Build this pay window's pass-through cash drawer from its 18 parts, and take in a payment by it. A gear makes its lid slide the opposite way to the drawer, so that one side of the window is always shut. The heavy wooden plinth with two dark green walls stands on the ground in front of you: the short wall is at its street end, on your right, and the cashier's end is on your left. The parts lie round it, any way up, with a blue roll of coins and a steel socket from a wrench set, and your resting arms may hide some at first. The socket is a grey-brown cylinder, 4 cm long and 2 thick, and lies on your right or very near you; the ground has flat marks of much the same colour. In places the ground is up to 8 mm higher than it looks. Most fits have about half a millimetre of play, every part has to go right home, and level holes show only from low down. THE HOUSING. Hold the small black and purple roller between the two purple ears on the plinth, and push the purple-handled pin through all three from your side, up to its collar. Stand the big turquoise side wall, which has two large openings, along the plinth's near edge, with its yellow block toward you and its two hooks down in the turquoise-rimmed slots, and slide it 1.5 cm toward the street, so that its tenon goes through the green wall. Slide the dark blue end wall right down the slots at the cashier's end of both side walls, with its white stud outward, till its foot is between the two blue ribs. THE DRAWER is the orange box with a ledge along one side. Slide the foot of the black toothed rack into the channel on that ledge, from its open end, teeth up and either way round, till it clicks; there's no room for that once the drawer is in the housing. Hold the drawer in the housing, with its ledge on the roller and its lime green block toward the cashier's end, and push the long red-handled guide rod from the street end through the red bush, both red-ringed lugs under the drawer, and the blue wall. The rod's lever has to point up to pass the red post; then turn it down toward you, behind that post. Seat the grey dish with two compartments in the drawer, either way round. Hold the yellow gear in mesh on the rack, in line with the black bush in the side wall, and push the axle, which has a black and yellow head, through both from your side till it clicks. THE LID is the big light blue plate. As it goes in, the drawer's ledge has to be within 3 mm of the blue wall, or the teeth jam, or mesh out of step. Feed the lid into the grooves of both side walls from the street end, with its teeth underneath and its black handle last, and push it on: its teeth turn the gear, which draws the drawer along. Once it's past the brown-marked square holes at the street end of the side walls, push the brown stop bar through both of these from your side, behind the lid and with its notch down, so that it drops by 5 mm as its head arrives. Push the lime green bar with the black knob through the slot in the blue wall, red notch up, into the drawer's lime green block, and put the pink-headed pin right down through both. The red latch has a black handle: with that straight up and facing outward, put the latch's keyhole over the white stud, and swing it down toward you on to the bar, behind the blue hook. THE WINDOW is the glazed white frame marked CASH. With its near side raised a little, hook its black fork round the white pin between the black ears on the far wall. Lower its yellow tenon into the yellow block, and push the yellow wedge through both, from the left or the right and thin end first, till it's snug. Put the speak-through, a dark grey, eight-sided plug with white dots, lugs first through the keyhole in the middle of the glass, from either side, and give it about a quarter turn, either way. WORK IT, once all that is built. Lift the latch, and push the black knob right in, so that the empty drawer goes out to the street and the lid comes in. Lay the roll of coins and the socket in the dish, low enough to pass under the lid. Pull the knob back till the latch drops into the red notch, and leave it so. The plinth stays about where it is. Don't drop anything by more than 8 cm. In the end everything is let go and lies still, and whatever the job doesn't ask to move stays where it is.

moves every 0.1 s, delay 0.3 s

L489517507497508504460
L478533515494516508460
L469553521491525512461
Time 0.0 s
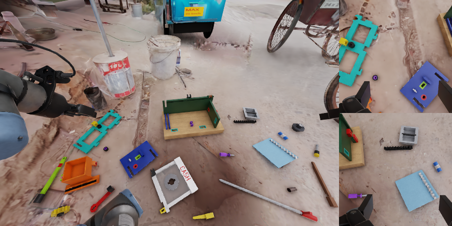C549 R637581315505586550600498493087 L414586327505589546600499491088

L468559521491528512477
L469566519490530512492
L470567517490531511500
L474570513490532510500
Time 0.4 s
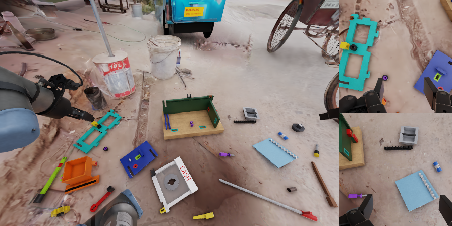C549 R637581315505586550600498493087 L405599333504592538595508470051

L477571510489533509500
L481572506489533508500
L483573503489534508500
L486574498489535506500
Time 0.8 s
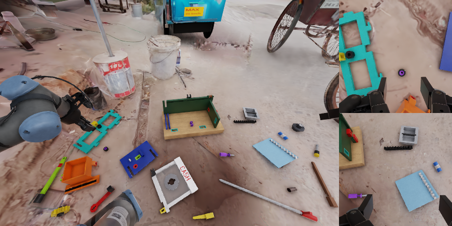C549 R637581315505586550600498493087 L394624338503597524574514434047

L489574495488536505500
L493561493490530503500
L496549493492524502500
L499526496496512501500
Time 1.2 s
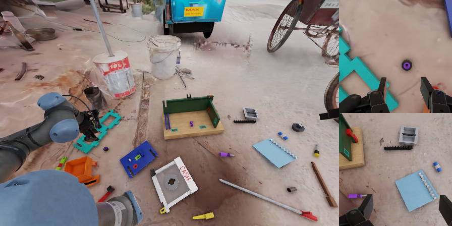C549 R637581315505586550600498493087 L388651339501600509537508407047

L500511498498505500500
hold
hold
hold
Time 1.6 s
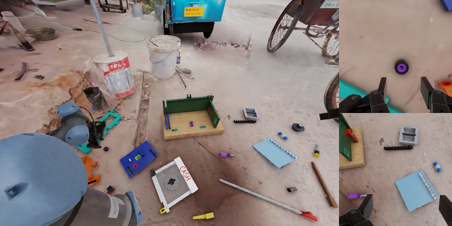C549 R637581315505586550600498493087 L386666337500600499511499401047

hold
L499508500
L499516500
L500524499
L501524499500500501500
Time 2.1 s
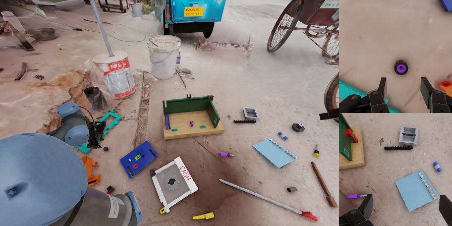C549 R637581315505586550600498493087 L387667337500600499511499401047

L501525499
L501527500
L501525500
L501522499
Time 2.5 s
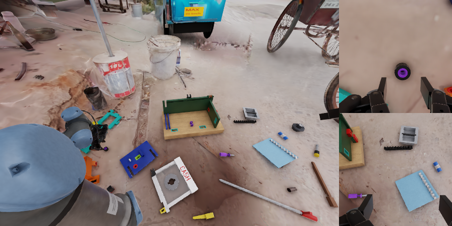C549 R637581315505586550600498493087 L386674337500600500511500401047

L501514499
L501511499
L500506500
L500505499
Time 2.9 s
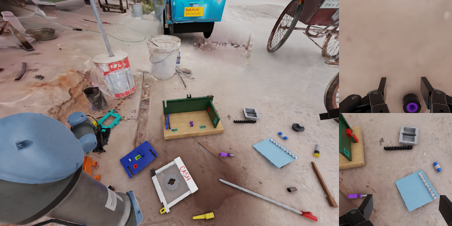C549 R637581315505586550600498493087 L386682337499600500511500401047

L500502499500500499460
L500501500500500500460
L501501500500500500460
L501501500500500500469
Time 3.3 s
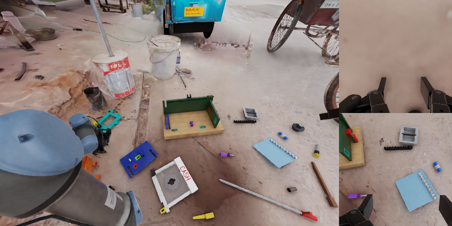C549 R637581315505586550600498493087 L386684337499600500511500401047

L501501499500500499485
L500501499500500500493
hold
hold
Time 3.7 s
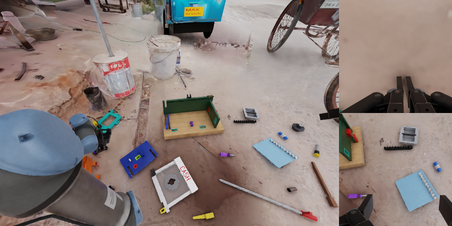C549 R637581315505586550600498493087 L386685337499600500511500401003

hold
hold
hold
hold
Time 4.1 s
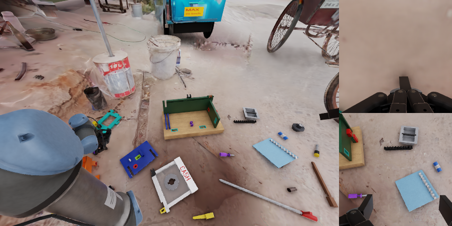C549 R637581315505586550600498493087 L386685337499600500511500401000

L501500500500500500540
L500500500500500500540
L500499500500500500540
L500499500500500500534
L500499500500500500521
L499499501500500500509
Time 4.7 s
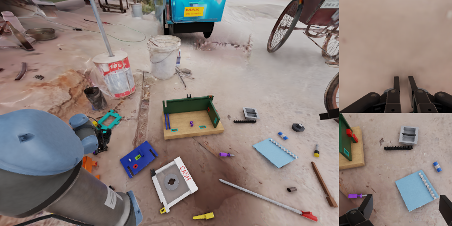C549 R637581315505586550600498493087 L386685337499600500511500401020

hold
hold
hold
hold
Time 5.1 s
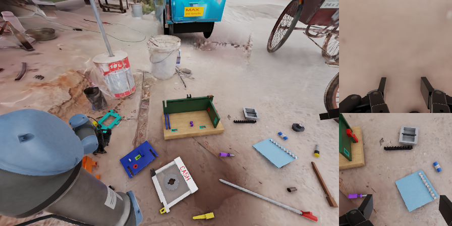C549 R637581315505586550600498493087 L386685337499600500511500401047

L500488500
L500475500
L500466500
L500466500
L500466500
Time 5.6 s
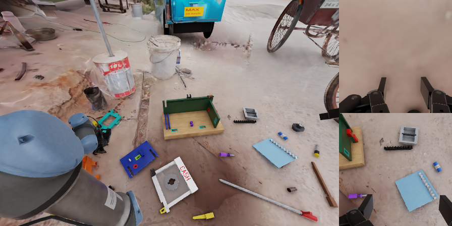C549 R637581315505586550600498493087 L387682337500600499511500401047

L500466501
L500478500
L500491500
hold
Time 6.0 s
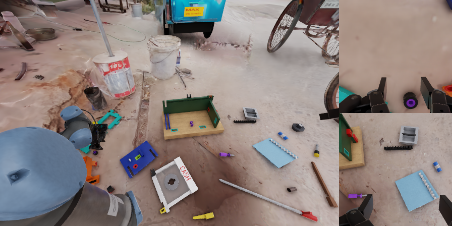C549 R637581315505586550600498493087 L387670337500600500511500401047

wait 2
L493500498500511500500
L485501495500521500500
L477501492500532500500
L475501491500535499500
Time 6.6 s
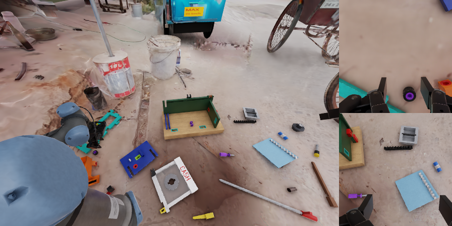C549 R637581315505586550600498493087 L386666337499600500510500401047

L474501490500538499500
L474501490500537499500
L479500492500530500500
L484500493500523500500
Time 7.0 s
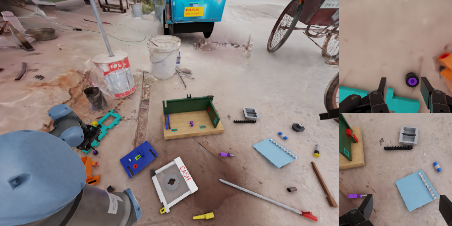C549 R637581315505586550600498493087 L378666334500600500471500404047

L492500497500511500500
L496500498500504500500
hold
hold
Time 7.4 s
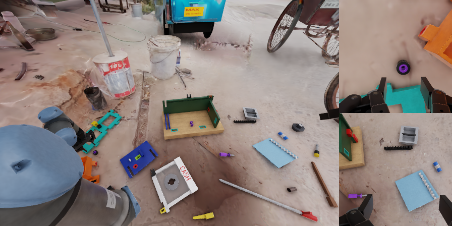C549 R637581315505586550600498493087 L371666331500600500439500421047

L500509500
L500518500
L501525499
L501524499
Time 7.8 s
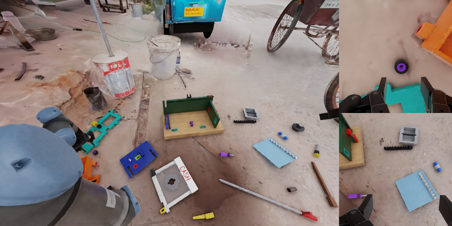C549 R637581315505586550600498493087 L371667331500600500438500422047

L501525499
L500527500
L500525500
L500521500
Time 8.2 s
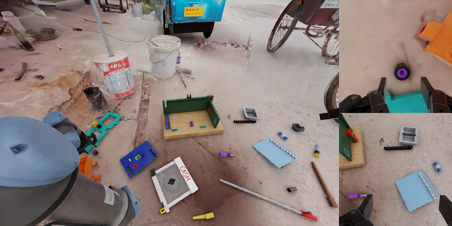C549 R637581315505586550600498493087 L371675331500600500438500422047

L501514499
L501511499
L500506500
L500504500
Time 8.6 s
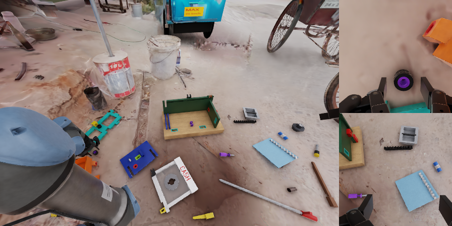C549 R637581315505586550600498493087 L371683331500600500438500422047

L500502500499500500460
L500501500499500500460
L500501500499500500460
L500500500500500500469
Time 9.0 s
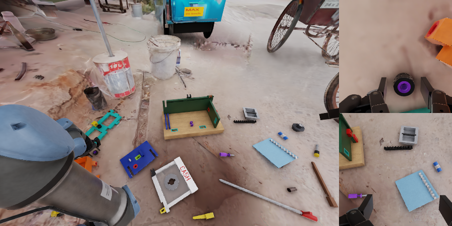C549 R637581315505586550600498493087 L371685331500600500438500422047

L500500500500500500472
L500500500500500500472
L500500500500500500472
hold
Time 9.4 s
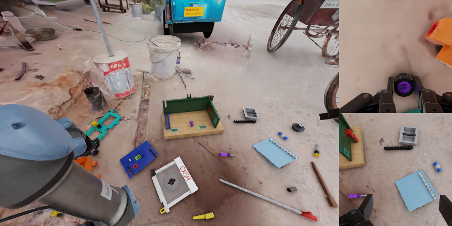C549 R637581315505586550600498493087 L371685331500600499438499422028

R488495514499490497460 L501478501
R477489527497479494460 L501455502
R463484540496469491460 L507449528508499505490
R459483542496466490475 L514462551516498509490
R453483542497465490490 L525471567521498510490
